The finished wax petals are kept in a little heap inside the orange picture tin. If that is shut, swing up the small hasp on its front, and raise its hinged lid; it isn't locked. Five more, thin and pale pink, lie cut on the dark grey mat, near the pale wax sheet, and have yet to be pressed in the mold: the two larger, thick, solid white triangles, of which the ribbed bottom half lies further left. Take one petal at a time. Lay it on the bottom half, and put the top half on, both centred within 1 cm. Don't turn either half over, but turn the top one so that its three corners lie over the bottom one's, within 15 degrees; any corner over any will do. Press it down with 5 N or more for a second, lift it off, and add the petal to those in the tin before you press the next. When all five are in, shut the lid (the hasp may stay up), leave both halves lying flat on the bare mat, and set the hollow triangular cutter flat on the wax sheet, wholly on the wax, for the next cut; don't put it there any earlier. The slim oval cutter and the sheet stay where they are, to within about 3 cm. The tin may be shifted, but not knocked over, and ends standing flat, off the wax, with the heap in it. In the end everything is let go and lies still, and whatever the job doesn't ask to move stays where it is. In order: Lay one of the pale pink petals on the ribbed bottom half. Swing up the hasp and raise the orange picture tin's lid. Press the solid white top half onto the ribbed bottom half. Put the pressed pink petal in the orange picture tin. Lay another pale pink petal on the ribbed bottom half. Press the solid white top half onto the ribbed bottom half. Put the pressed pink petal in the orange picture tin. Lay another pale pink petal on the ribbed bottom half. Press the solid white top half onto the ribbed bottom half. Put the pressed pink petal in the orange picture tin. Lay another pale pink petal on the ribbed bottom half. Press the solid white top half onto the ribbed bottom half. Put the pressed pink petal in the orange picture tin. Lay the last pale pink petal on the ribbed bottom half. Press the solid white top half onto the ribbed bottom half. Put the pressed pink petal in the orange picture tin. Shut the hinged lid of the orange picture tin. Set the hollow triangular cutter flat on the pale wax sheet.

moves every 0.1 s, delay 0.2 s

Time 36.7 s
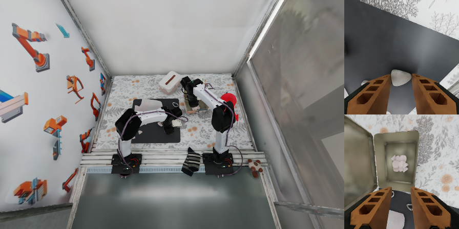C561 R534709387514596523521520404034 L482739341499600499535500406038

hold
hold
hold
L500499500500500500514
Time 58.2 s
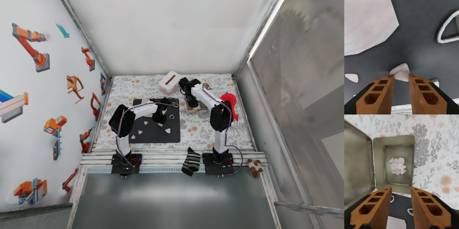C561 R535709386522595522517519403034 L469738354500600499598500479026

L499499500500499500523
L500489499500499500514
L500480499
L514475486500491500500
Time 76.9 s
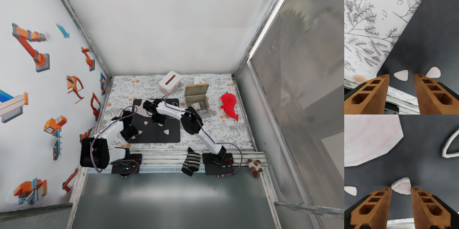C561 R469738360498600496598501482034 L422740329501600500580499561046

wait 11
R501501499499500499495
R501501499499500499495
R502501499499500499494
R502501499499500498494
R502501499499500498494
R502501499500500498494
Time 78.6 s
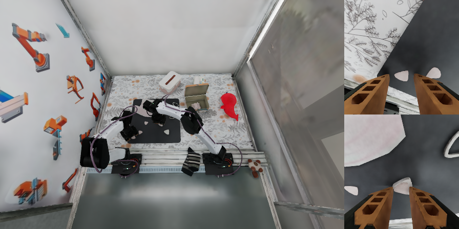C561 R468738360497600496598502482026 L422740329501600500580499561046

R502500499500500499495
R501501500500500499495
R501501500500500499507
hold
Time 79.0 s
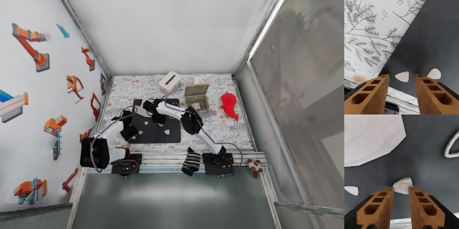C561 R469738360498600496598501482026 L422740329501600500580499561046

R499490501
R497479502
R503464508503505502500
R511455512505509502500
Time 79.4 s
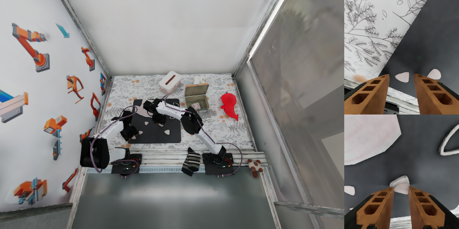C561 R470734359501600494598498482026 L422740329501600500580499561046

R535454521508522501500
R552447532514533503500
R567444542518543503500
R569447548522547504500
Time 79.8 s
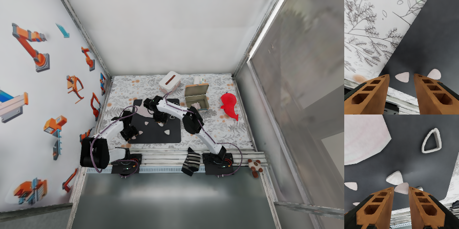C561 R483726361505600495594493465026 L422740329501600500580499561046

R567460549523549503500
R567471547523550502500
R566477548524550502500
R567479549525549501500
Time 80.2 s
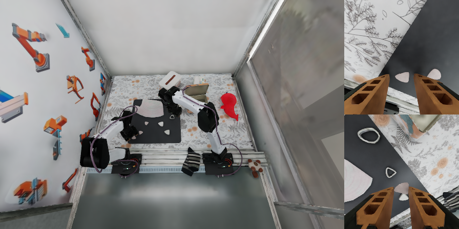C561 R509715372511599505568496426026 L422740329501600500580499561046

R559480546525544501500
R551482542524539500500
R534483534521529501500
R524484527519522501500
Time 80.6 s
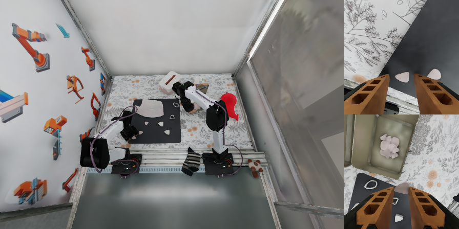C561 R529713380520597511535503406026 L422740329501600500580499561046

R511485520516513502500
R504485517514509503500
R501485515513506504500
R500485514513505504500
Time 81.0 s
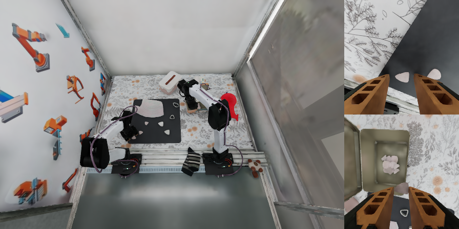C561 R535713382524596513522508403026 L422740329501600500580499561046

R500485514512504504500
R500485514512504504500
R499487513511503503500
R499492510508502502500
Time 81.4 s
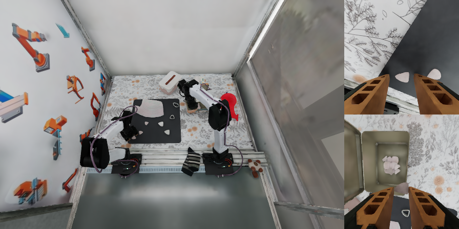C561 R535711383523596517520512403026 L422740329501600500580499561045

R499498506504501501500
R499502503
R499502501
hold
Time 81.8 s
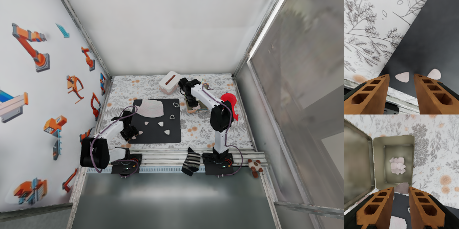C561 R535709386522595523518520404026 L422740329501600500580499561045

hold
hold
R500507505 L502500499500500500494
R500513511499501500500 L504500498500500500494
R500525522499503500500 L503501498500500500495
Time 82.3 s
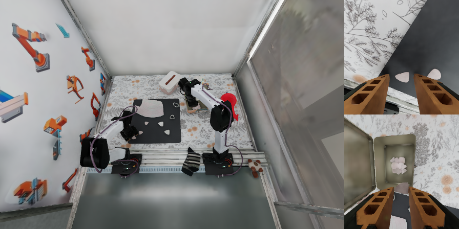C561 R535709386522595524517520404026 L422740329501600500579499561043

R499536530498503499500 L503503498
R499545531498502499500 L502504499
R500545528 L502505500
R501540521 L502504502
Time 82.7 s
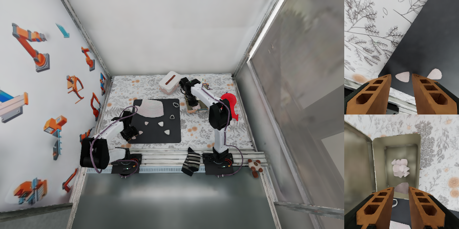C561 R536717392524595521513519403026 L423741328501600499579500561039

R503541516 L502503502
R503539510498498499500 L502502502
R502535508497497499500 L502502501
R500525506497497499500 L502502501
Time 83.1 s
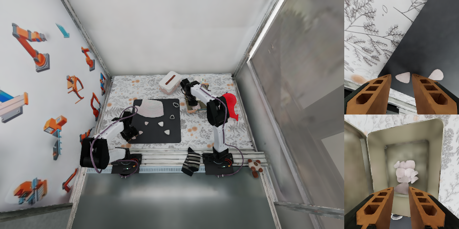C561 R538726397523594523510522403026 L423741328501600500579499561039

R499519503497496499500 L502502501
R498517501497496499500 L502502501
R499517499496497499500 L501502500
R499516498496497499500
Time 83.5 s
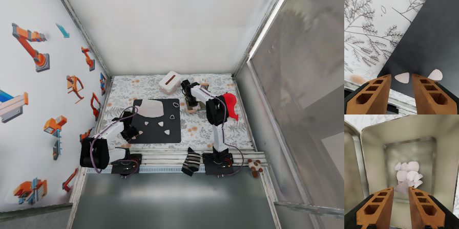C561 R538728398523594525510523403026 L423741329501600500579499561039

R499515498496497499500
R499514498496497499500
R499510498496498499500
R499505499
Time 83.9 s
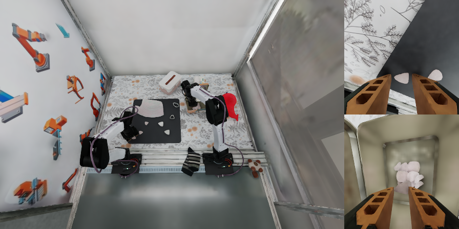C561 R538731398523594523512521403026 L423741329501600500579499561039

R499501499
R499501498
R499501498
R499501498
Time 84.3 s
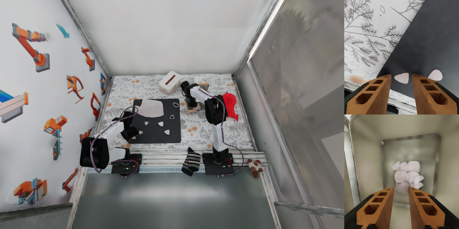C561 R538732399523595523513520403026 L423741329501600500579499561039

hold
R499498499
R500495499
R500495500
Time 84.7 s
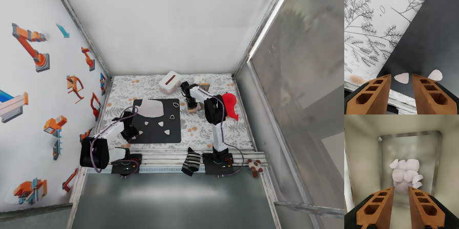C561 R538733398523595521513518403026 L423741329501600500579499561039

R500496501
R499496501
R499496502
R499496502
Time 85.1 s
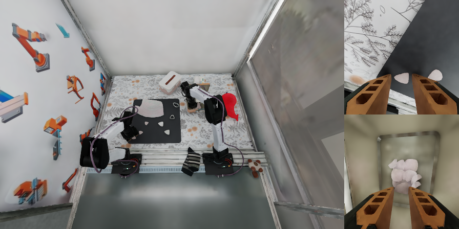C561 R538733398524595520513518402026 L423741329501600500579499561039

R500497501
R500497501
R500498500
R500498500
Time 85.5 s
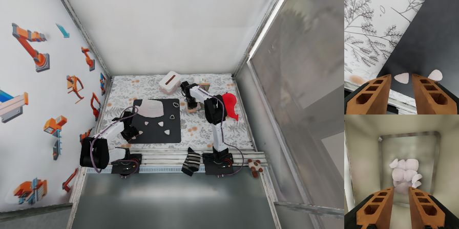C561 R538732398523595521513518403026 L423741329501600500579499561039

R500498500501500500514 L500501500500500500495
R500498500501500500508 L500501500499500500495
R500498500 L501501500500501500494
R500498500 L501501500500501500494
R500498500 L501501500500500500494
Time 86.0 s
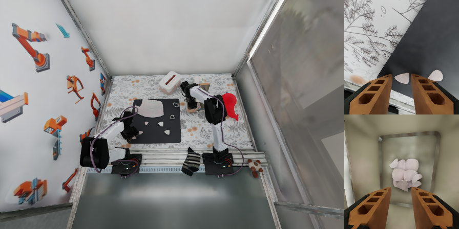C561 R538732398523595521513518403034 L423741329500600500579500561032

L501501499499500499494
L501501499499500499494
L501501499499500499494
L501501499499500499494
